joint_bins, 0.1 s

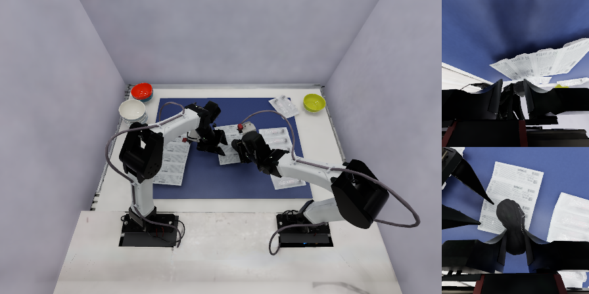R joints 43 83 41 -1 16 14, 288 -82 79, 69 28 -67, 38 -92 1, 37. L joints -34 115 87 -56 15 -112, 303 10 78, -7 -29 -96, 98 -22 0, 50. Camera -113 14 851, 48 0 -88, 0 -100 0

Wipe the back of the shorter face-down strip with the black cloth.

128 128 128 128 127 128 74 128 128 128 128 129 128 140
